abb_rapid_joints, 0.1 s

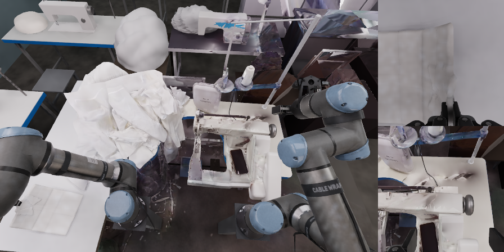R joints -71 -54 -111 -79 81 15, 374 -359 551, 48 0 -88, 3 -100 1, 88. L joints 12 -121 -103 -46 90 -73, -1 922 119, 0 0 -100, 8 100 0, 9. Camera -93 11 1160, 52 3 -85, 7 -100 1
T_ROB_R: MoveAbsJ [-71.2,-53.6,-110.7,-78.5,81.4,14.8], vmax, fine, tool0;
T_ROB_R: g_MoveTo 87.6;
T_ROB_L: MoveAbsJ [12.4,-121.0,-102.6,-46.4,89.8,-73.1], vmax, fine, tool0;
T_ROB_L: g_MoveTo 9.2;

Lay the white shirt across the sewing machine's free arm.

T_ROB_L: MoveAbsJ [12.3,-111.3,-104.8,-54.3,89.7,-70.5], vmax, fine, tool0;
T_ROB_L: g_MoveTo 0.0;
